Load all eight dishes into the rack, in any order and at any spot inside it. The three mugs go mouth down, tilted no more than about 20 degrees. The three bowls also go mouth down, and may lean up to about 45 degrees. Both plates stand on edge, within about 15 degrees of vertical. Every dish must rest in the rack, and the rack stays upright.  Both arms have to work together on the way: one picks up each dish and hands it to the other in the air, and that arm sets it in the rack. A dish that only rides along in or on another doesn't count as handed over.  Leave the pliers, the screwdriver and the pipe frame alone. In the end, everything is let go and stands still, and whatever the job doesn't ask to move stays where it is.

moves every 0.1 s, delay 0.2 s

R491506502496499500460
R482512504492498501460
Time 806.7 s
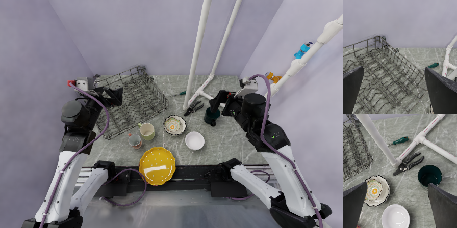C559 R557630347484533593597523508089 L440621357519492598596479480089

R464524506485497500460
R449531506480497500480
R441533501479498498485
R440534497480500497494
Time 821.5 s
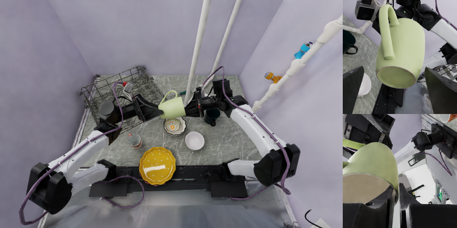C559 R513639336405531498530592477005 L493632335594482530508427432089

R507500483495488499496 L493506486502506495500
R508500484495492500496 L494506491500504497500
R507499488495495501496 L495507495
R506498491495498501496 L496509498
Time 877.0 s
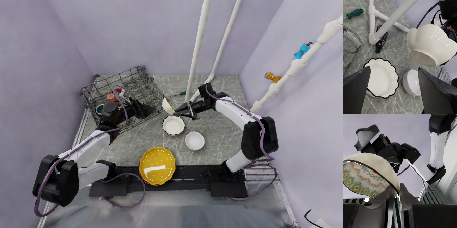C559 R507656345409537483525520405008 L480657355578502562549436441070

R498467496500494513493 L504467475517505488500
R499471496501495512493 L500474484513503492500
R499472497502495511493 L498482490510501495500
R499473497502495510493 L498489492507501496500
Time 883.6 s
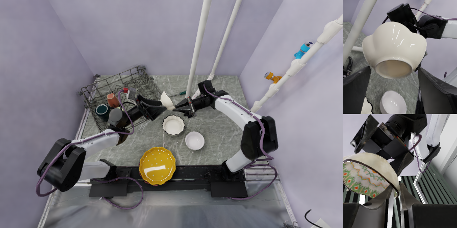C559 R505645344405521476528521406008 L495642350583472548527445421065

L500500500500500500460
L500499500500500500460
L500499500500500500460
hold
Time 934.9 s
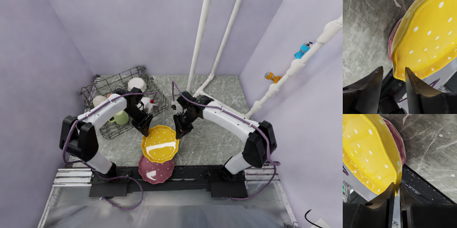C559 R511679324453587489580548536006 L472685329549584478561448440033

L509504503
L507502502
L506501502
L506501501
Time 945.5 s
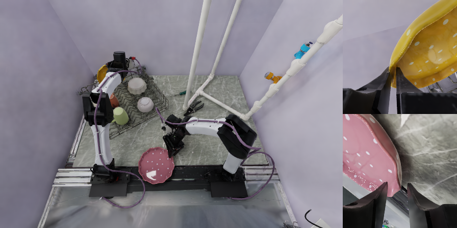C559 R503710308459587472575550543028 L404661439448536577520593471008

R496505502503501501500 L500524501500497500493
R497504502503501501500 L500522501500497500493
R498503502 L500522501500497500493
R498503502 L500522501500497500493
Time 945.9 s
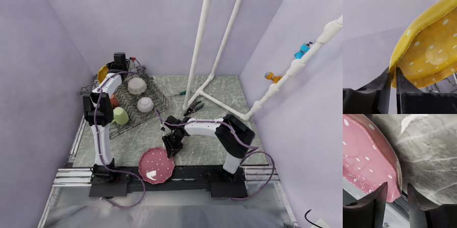C559 R502711308459587472575550543028 L404662439448535578520594472008

R498503502 L500522501500497500493
R498502501 L500521501
R498501501 L500518502
L500516502
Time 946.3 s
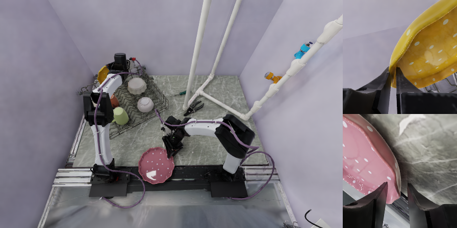C559 R502711308458587474576549543028 L404663439446534577520594473008

L500510501
L500504500
L499503499
L499503499
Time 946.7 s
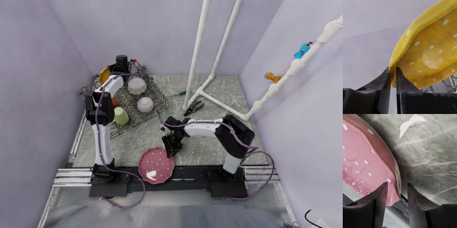C559 R502712308458587475575549544028 L404666439445534577520594473008

L499502499
L499502499
L499503499
L500503500
L500502500
L501502500
L500502500
L501502500
R501499500500500500472 L500502500499500499531
R501499500500500500472 L501502500499500499531
R501499500500500500483 L501503500499500499527
R500498500499500501493 L501505499497501500500
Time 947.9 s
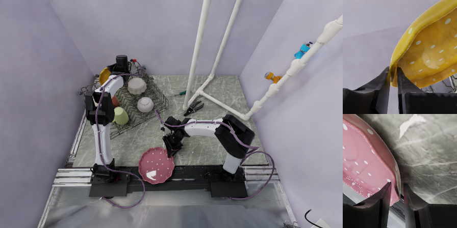C559 R502712308458587475576549544008 L404666440445532577521595475035

R500498500499500501493 L500505498496501500500
R500498500499500500493 L500505498496501501500
L501505498496501501500
R499495499 L506501494496501500500
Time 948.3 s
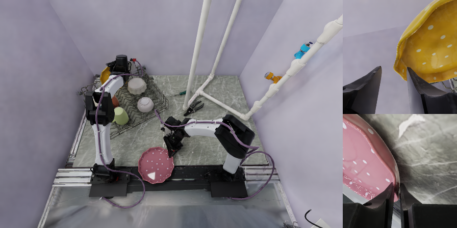C559 R502712308458587475576549544008 L404666440445532577522595476038

R499492500 L511498490497502499500
R499483503500500501493 L523491482496504495500
R499475506 L535483476496507490500
R498465513502501502493 L549474469493511483500
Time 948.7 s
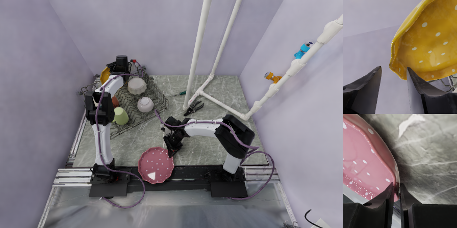C559 R502712308459587474576548544008 L404668438445536576522593472038

R495458520503502503493 L557468466491513477500
R494452529505502506494 L559473457487513472500
R493448534506503508493 L558480451484512469500
R495447538506502509493 L557493440479510467500
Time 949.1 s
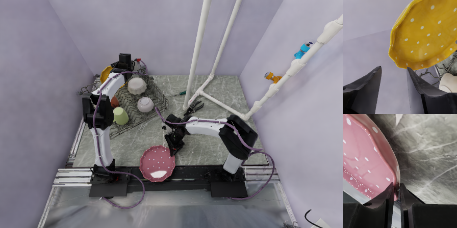C559 R505707310462589475579545542008 L417661431458547578531588464038

R499447539507502509493 L557502431476508466500
R502449537507502508493 L557510423474505467495
R504451535507502508493 L556514417472503467495
R505454529507501508493 L554512412471501469500
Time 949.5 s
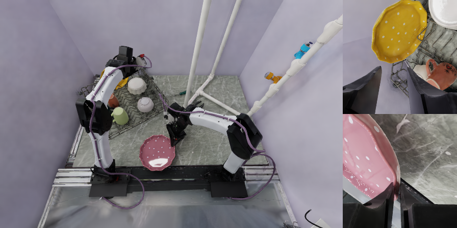C559 R506694323459590483580544540008 L434657415483570570553566446037

R504457525506500508493 L550509408470499469500
R501463518506499507493 L546508405469497471500
R498468513505499507493 L543509402467495473500
R494474509504498507493 L539514399465494476500
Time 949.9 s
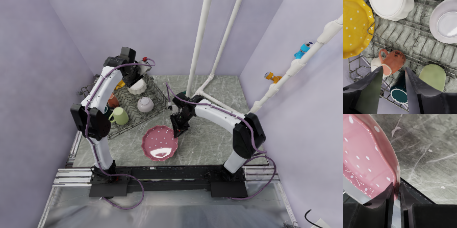C559 R510687329458590487581544539008 L446659396502584554565539435033

R493477507504498508493 L537519398463493477500
R491478507504499508493 L534522397462491479500
R490479508504499508493 L531520398462490480500
R490479508504499508493 L528515403464489482500
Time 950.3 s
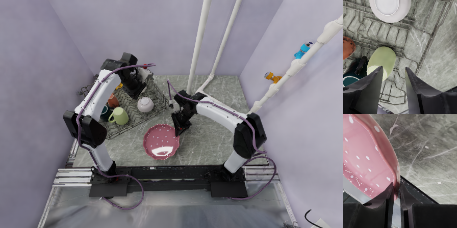C559 R511686330459590487581543540008 L457663367521594526575501434033

R490479508504499509493 L526511407465489484500
R490480507504499508493 L521506424471490487500
R491485504503499507493 L517503439476492490500
R492491501501499505493 L512500460483495492500
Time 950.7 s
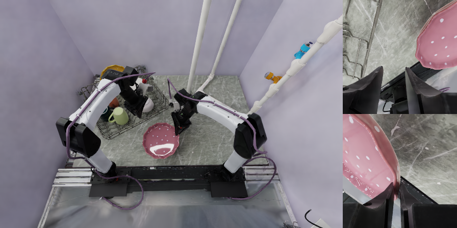C559 R511683331457590489580543541008 L463667346531595503580476445033

R494497499499499504493 L508500472488498494500
R495500498498499503493 L506500480491500496500
R496501499 L504500482492501497500
R497502500 L504500483493501497500
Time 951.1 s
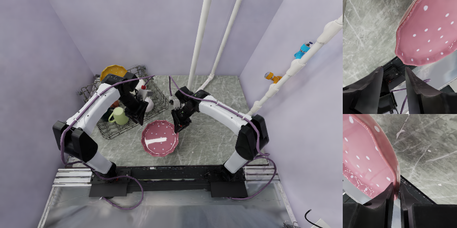C559 R509680332454588491579545542008 L465667337536593495581466453033

R498502501 L503500483493501498500
R499503501 L503500485494501498500
R500503501 L502499489496501499500
R501503500 L501499494
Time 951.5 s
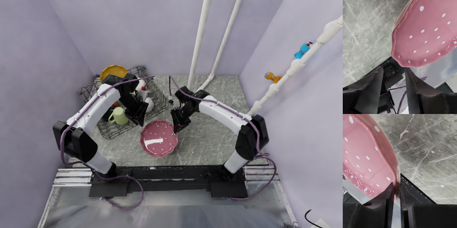C559 R508679332452587491577547542008 L466668334538592491581462455033

R501503500 L500500498
R501503500
R501503500
R501503500
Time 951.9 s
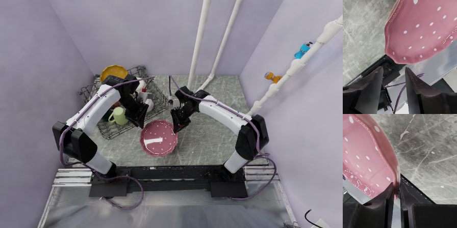C559 R508679332452587491577547543008 L466667333538592489580461455033

R501503500
R501503500
R501503500
R501503499
R501502499
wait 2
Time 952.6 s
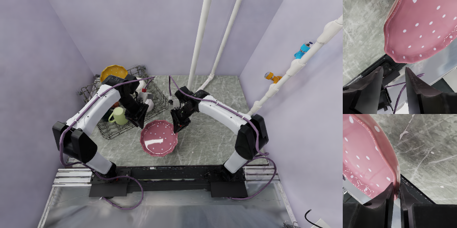C559 R508680332452587490577547542008 L466667333538592488580461455033

L500506504500502498500
L501512507501504495500
L503521511501507492500
L506527514502509488500
L509528515503508489500
L512528513503506492500
L514524510503504494500
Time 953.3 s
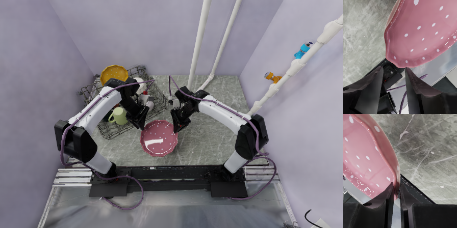C559 R508680332452587490577547542008 L467673333542590485576456452033

L515522507503503495500
L514517506502502496500
L513514504501502497500
L510508505
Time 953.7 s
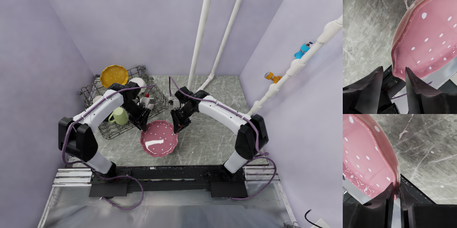C559 R509680332452587490577547542008 L469680334545588485573454449033

L507506505
L505505504
L504504503
L504504502
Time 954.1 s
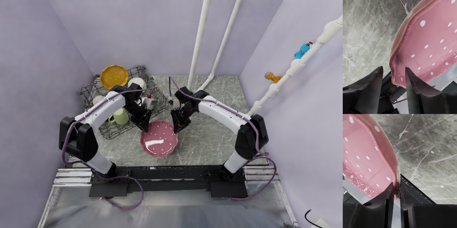C559 R509680332452587490577547542008 L471681334546588487572455447033

L504504502
L503503502
L502502501
hold
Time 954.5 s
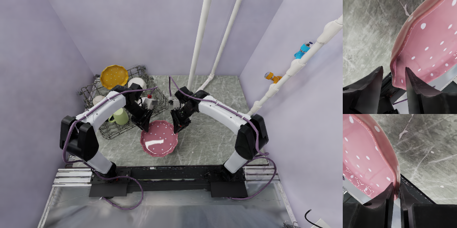C559 R509680332452587490577547542008 L471682335546588486571454447033

hold
hold
hold
L500500500500500500467
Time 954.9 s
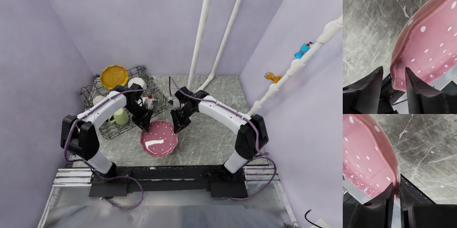C559 R509680332452587490577547542008 L472683335547587485571453448033

L500500500500500500467
L500500500500500500479
L500499500500500500493
L500499500500500500493
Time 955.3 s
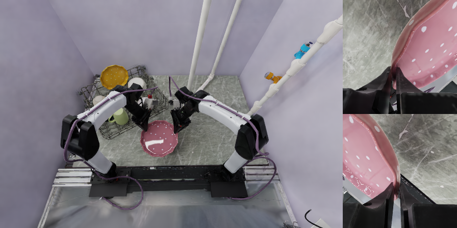C559 R509680332452587490577547542008 L472683335547587486571453448008

L500499500500500500493
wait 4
R500499501501500500522
R500500500501500500522
R500500501501500499520
R504502501501501497500 L501498498
R506504501501501495500 L502497498
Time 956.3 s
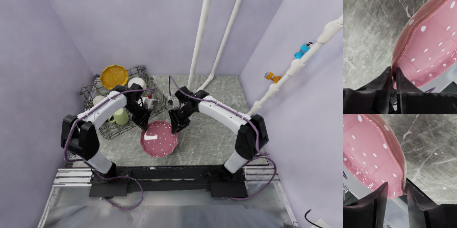C559 R507679332449586489575550542028 L471683335546588486572454448008

R506504501501501495500 L502497498
R506504501501501495500 L502497498
R511494503501501496500 L501496498500500499493
R516484505501502497500 L500495498501501500493
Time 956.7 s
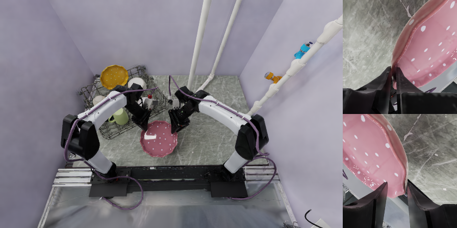C559 R507679332449586490575550543029 L471683336545588486572455448008

R527464513504503498500 L492486499506504507493
R538448522509504499500 L484476501511508514493
R534455518509503500500 L474461504519512523493
R526472508506501499500 L465449507525515528493
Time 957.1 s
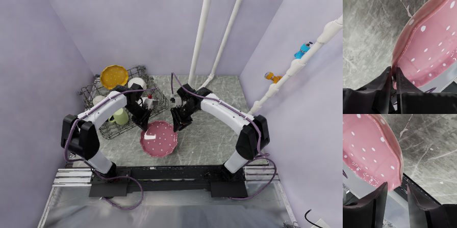C559 R511674334451587492578548541029 L471683335543589486572456447008

R514493497501498497500 L463445513528518528493
R507503495498497496500 L462447517528521529493
R503504499499498497500 L471453528528525527493
R502503501 L480457538529528526493
